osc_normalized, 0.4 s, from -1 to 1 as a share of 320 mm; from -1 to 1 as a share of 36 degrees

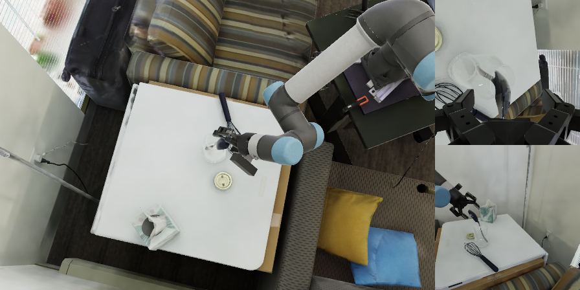R 682 96 222, 45 -49 -74, 47 -57 67, 85. Camera 833 425 1525, -9 -24 -97, -94 35 0

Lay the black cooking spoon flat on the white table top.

[0.003, -0.001, 0.004, 0.000, 0.000, 0.000, -0.01]
